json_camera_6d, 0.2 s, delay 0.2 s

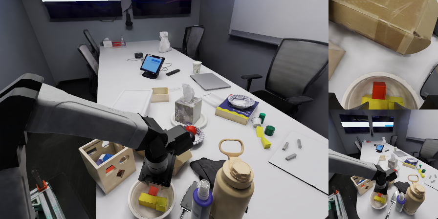R -30 247 521, 0 58 82, 97 19 -13, 43. Camera 561, -4 -85 -52
{"arm": {"position": [-0.030, 0.247, 0.521], "rotation": [0.236, -0.794, 0.560, 0.972, 0.193, -0.135], "gripper": 0.043}}

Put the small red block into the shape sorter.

{"arm": {"position": [-0.037, 0.283, 0.554], "rotation": [0.254, -0.796, 0.549, 0.967, 0.209, -0.145], "gripper": 0.043}}
